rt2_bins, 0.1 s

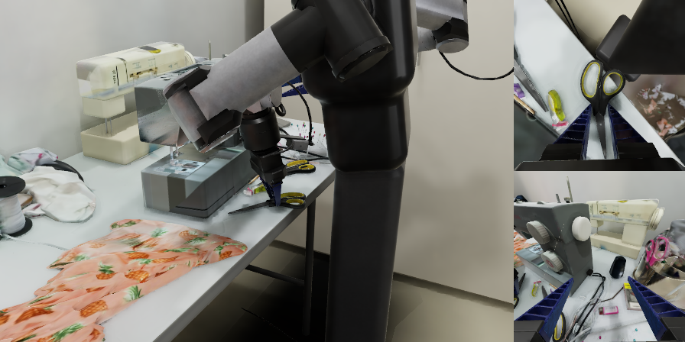R 242 -416 190, 89 37 -28, 38 -93 -1, 103. L 162 -55 14, -21 -18 -96, -62 78 -1, 32. Camera -129 1082 586, 26 -88 -39, -96 -28 0

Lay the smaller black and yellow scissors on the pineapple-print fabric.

0 128 128 128 128 128 128 0 128 128 127 128 128 128 255
